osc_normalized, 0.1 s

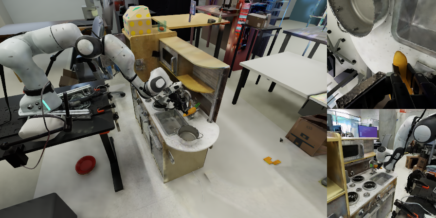R 805 -255 89, 43 -49 -76, -11 81 -58, 17. Camera 389 -976 786, 26 73 -63, 94 -34 -1

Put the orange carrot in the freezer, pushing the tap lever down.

[0.014, 0.001, -0.006, 0.000, 0.000, 0.000, 1.00]
